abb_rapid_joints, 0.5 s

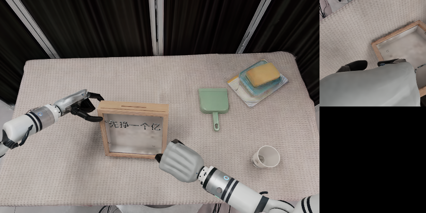R joints 67 -75 -8 -119 -63 61 -71, 335 -26 171, 24 14 -96, 43 87 24, 21, tips 8 97 116, -1 117 142, -7 86 89, -22 89 75, -39 89 66. L joints -65 -70 17 -61 104 44 -106, 480 196 175, -29 -84 -45, 88 -6 -46, 43, tips -30 91 124, -21 127 146, -5 80 81, 14 85 86, 29 89 67. Camera 212 4 871, 39 1 -92, 0 -100 -1
T_ROB_R: MoveAbsJ [66.7,-75.1,-8.1,-118.6,-62.8,61.2,-70.6], vmax, fine, tool0;
T_ROB_R: g_MoveTo 20.7;
T_ROB_R: Set_thumb [8.5,97.2,115.7];
T_ROB_R: Set_index [-1.1,116.9,142.1];
T_ROB_R: Set_middle [-7.3,85.8,88.7];
T_ROB_R: Set_ring [-21.6,89.3,74.7];
T_ROB_R: Set_little [-38.9,89.1,66.0];
T_ROB_L: MoveAbsJ [-64.8,-69.6,16.8,-60.8,104.4,43.9,-106.3], vmax, fine, tool0;
T_ROB_L: g_MoveTo 43.4;
T_ROB_L: Set_thumb [-30.0,91.0,123.9];
T_ROB_L: Set_index [-20.6,127.4,146.0];
T_ROB_L: Set_middle [-5.3,79.5,81.2];
T_ROB_L: Set_ring [13.8,84.9,85.6];
T_ROB_L: Set_little [28.6,88.9,67.0];

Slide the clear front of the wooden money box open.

T_ROB_R: MoveAbsJ [69.8,-89.9,-3.9,-113.5,-50.1,66.4,-81.9], vmax, fine, tool0;
T_ROB_R: g_MoveTo 12.0;
T_ROB_R: Set_thumb [8.9,98.8,112.4];
T_ROB_R: Set_index [-1.1,113.4,140.6];
T_ROB_L: MoveAbsJ [-69.5,-73.9,24.4,-58.5,106.1,38.9,-134.7], vmax, fine, tool0;
T_ROB_L: g_MoveTo 0.0;
T_ROB_L: Set_index [-20.6,127.1,145.9];
